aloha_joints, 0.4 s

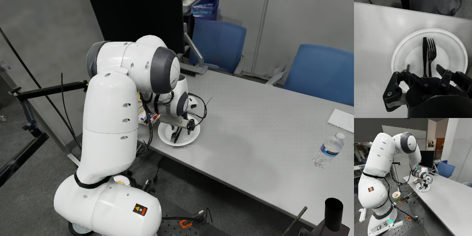R joints 12 35 2 -122 -2 156 9, 543 137 15, -2 1 -100, -11 99 1, 88. Camera -69 -267 866, 58 40 -71, 50 -86 -8
[0.209, 0.604, 0.029, -2.129, -0.034, 2.721, 0.158, 1.00]

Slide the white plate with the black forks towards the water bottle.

[0.183, 0.614, 0.012, -2.136, -0.035, 2.755, 0.120, 1.00]
